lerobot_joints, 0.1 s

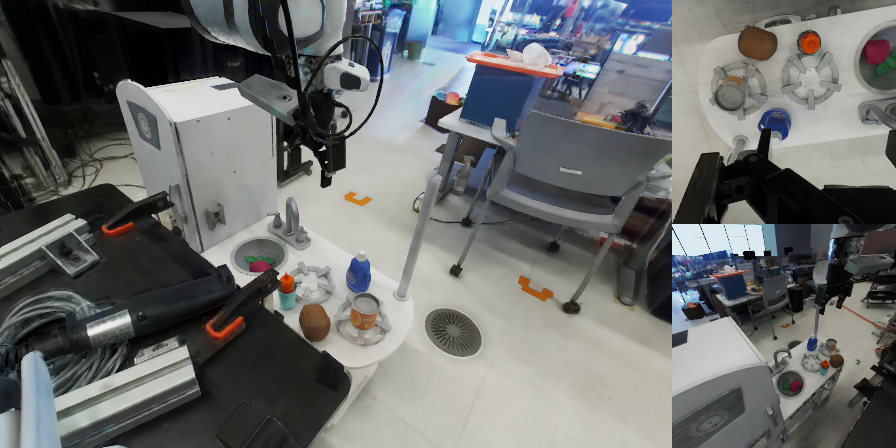R joints 6 31 -4 -122 4 155 7, 575 21 360, 2 1 -100, 12 99 1, 87. Camera 176 -353 668, 64 48 -61, 65 -75 9
{"j1.pos": 6.1, "j2.pos": 31.3, "j3.pos": -3.8, "j4.pos": -121.9, "j5.pos": 3.5, "j6.pos": 154.9, "j7.pos": 7.0, "grip.pos": 100}

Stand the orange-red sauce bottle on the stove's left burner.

{"j1.pos": 6.8, "j2.pos": 47.6, "j3.pos": -3.0, "j4.pos": -115.5, "j5.pos": 2.8, "j6.pos": 164.3, "j7.pos": 12.4, "grip.pos": 100}
